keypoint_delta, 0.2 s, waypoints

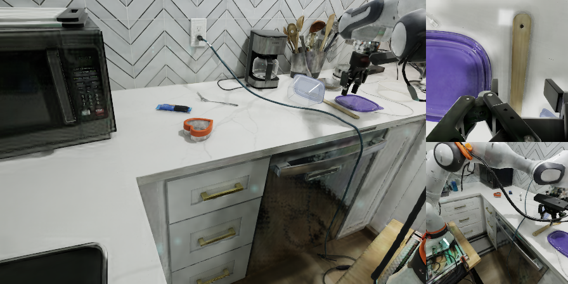R 591 382 1044, 1 100 2, -88 2 -47, 58. Camera 466, 3 53 85, 100 -5 0

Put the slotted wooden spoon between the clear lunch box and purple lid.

R505463482525501507471498481
